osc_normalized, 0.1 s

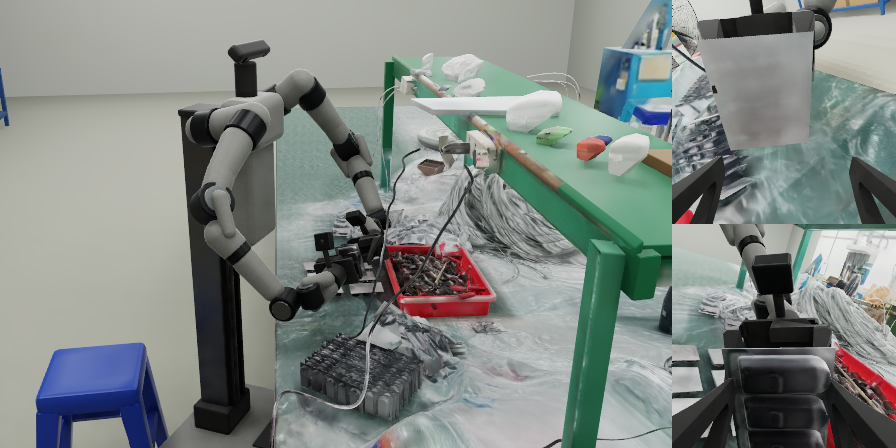R 343 -167 155, -3 100 9, 95 0 30, 58. L 346 -108 115, -5 -98 -18, -93 11 -36, 79. Camera 900 -1702 840, -34 88 -34, 93 36 0

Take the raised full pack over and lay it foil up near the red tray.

[-0.003, -0.001, -0.002, -0.010, 0.004, 0.001, -0.19, 0.007, -0.006, 0.011, -0.035, 0.017, 0.006, -0.77]
